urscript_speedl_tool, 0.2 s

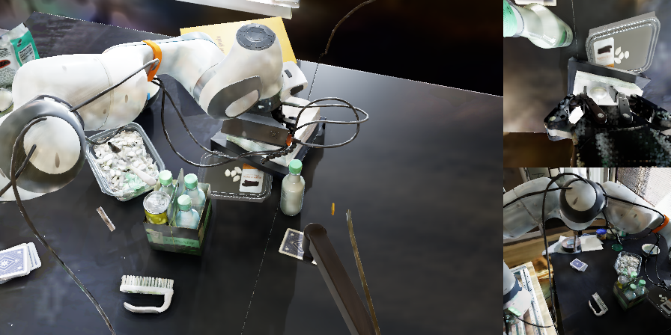R 42 954 788, 10 98 15, -95 5 31, 56. Camera 1037, 0 80 60, 100 0 0

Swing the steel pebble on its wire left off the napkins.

speedl(in_tool([-0.003, 0.000, -0.002, 0.01, -0.01, -0.01]), a=5)
rq_move(92)
